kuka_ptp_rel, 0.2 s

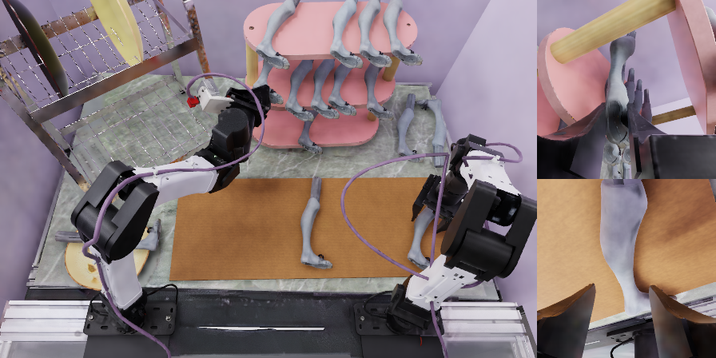R joints -25 94 61 -56 0 10, 227 -403 60, 2 -2 -100, -58 -82 0, 56. L joints -39 104 64 43 -32 -61, 465 17 263, 99 -11 5, -9 -44 89, 22. Camera -184 19 944, 52 -2 -86, 0 -100 3

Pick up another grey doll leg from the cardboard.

R: PTP_REL {A1 -0.03, A2 1.04, A3 -1.49, A4 2.55, A5 0.03, A6 0.21}
R: GRIP(55.8)
L: PTP_REL {A1 0.11, A2 1.35, A3 -0.75, A4 2.64, A5 -0.35, A6 -0.03}
L: GRIP(0.0)
